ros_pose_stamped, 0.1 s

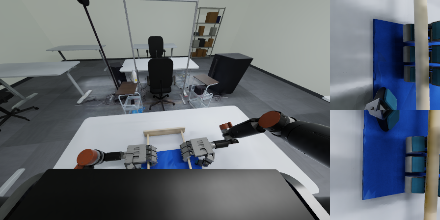R 331 -190 17, -5 4 -100, -45 -89 -2, 24, tips -99 -67 135, -94 -104 131, -68 -119 127, -42 -134 123. L 294 116 17, -4 -5 -100, 61 -79 2, 25, tips -100 69 134, -93 106 130, -66 119 127, -37 130 118. Base. Head 0 43. Camera 122 -2 707, 72 0 -70, 0 -100 0
right_pose: {position: {x: 0.3311, y: -0.1897, z: 0.0174}, orientation: {x: -0.973, y: 0.229, z: 0.028, w: 0.016}}
right_gripper: {position: 0.0241}
right_thumb: {thumb_x: -0.0986, thumb_y: -0.0675, thumb_z: 0.1345}
right_index: {index_x: -0.0942, index_y: -0.1038, index_z: 0.1309}
right_middle: {middle_x: -0.0682, middle_y: -0.1192, middle_z: 0.1270}
right_ring: {ring_x: -0.0419, ring_y: -0.1340, ring_z: 0.1228}
left_pose: {position: {x: 0.2942, y: 0.1156, z: 0.0165}, orientation: {x: 0.946, y: 0.321, z: -0.027, w: 0.019}}
left_gripper: {position: 0.0246}
left_thumb: {thumb_x: -0.0996, thumb_y: 0.0688, thumb_z: 0.1336}
left_index: {index_x: -0.0930, index_y: 0.1055, index_z: 0.1297}
left_middle: {middle_x: -0.0658, middle_y: 0.1191, middle_z: 0.1265}
left_ring: {ring_x: -0.0374, ring_y: 0.1298, ring_z: 0.1183}
base: {forward: 0.0000, left: 0.0000, turn_left: 0.000}
head: {pan: -0.001, tilt: 0.751}

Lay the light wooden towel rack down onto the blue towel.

right_pose: {position: {x: 0.3312, y: -0.1896, z: 0.0188}, orientation: {x: -0.973, y: 0.229, z: 0.028, w: 0.016}}
right_gripper: {position: 0.0322}
right_thumb: {thumb_x: -0.0986, thumb_y: -0.0667, thumb_z: 0.1351}
right_index: {index_x: -0.0968, index_y: -0.1076, index_z: 0.1333}
right_middle: {middle_x: -0.0703, middle_y: -0.1228, middle_z: 0.1293}
right_ring: {ring_x: -0.0437, ring_y: -0.1372, ring_z: 0.1250}
left_pose: {position: {x: 0.2941, y: 0.1155, z: 0.0181}, orientation: {x: 0.946, y: 0.321, z: -0.027, w: 0.018}}
left_gripper: {position: 0.0321}
left_thumb: {thumb_x: -0.0997, thumb_y: 0.0680, thumb_z: 0.1341}
left_index: {index_x: -0.0953, index_y: 0.1092, index_z: 0.1320}
left_middle: {middle_x: -0.0679, middle_y: 0.1228, middle_z: 0.1290}
left_ring: {ring_x: -0.0392, ring_y: 0.1332, ring_z: 0.1211}
